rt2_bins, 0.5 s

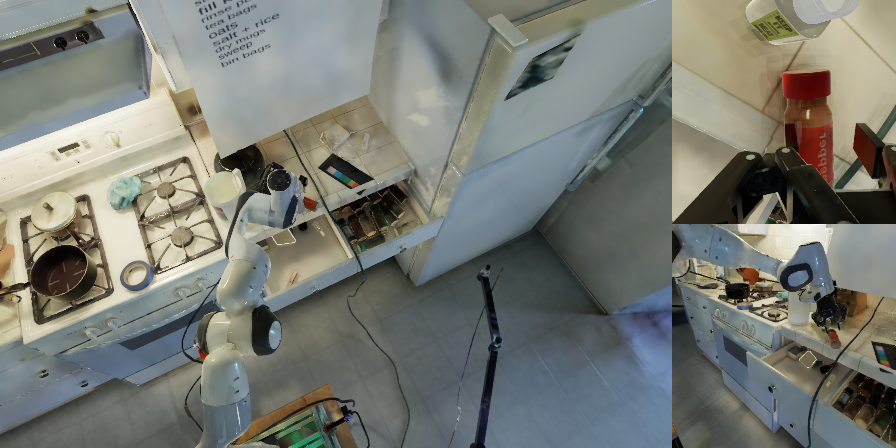R 741 -477 66, 31 -24 -92, 53 -76 38, 47. Camera -61 -250 1436, 42 -20 -89, -43 -90 0

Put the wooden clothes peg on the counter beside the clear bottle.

0 73 150 122 147 134 81 117
